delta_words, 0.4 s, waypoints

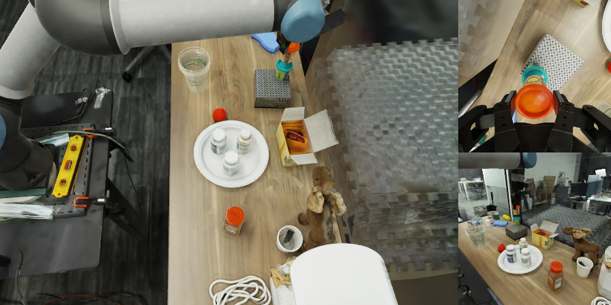R 190 627 650, -8 99 11, -83 -1 -56, 47. Camera 827, 2 89 45, 100 -3 0

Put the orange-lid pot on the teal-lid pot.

R down 7 away 1 tipaway 0 close 40
